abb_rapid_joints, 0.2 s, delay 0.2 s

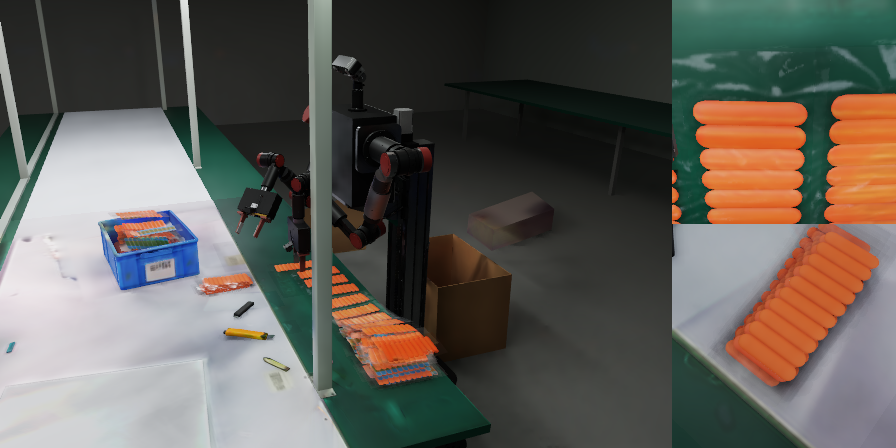R joints 117 -97 -110 -108 14 94 -10, 438 -63 179, 53 41 -74, 62 -78 0, 70. L joints -88 -120 157 -96 16 123 -60, 280 41 73, 0 0 -100, -3 -100 0, 70. Torso joints 559. Base. Head 0 48. Camera 845 1881 925, -34 -88 -34, -93 36 0
T_ROB_R: MoveAbsJ [117.5,-97.2,-110.2,-107.9,13.7,94.4,-9.9], vmax, fine, tool0;
T_ROB_R: g_MoveTo 70.0;
T_ROB_L: MoveAbsJ [-88.3,-120.2,157.1,-96.4,15.5,122.9,-59.6], vmax, fine, tool0;
T_ROB_L: g_MoveTo 69.7;
Set_torso [559.3];
Set_base [0.0,0.0,0.0];
Set_head [0.0,48.0];

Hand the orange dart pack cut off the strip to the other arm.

T_ROB_L: g_MoveTo 70.0;
Set_base [-2.5,-20.2,-0.1];
Set_head [0.0,47.8];
